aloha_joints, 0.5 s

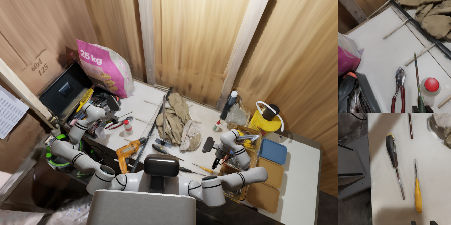R joints 24 72 -94 -106 -101 -115 148, 209 -317 134, -16 5 -99, 91 -37 -17, 27. L joints -35 -62 91 91 105 90 -155, 427 318 230, 39 -11 -91, -74 -62 -24, 15. Camera -180 -49 1373, 51 3 -86, 8 -100 2
[-0.618, -1.073, 1.589, 1.589, 1.836, 1.566, -2.712, 0.24, 0.414, 1.255, -1.636, -1.842, -1.766, -2.008, 2.580, 0.42]

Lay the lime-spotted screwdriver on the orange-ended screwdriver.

[-0.802, -1.140, 1.470, 1.968, 1.561, 1.752, -2.439, 0.00, 0.414, 1.255, -1.636, -1.842, -1.766, -2.008, 2.580, 0.43]
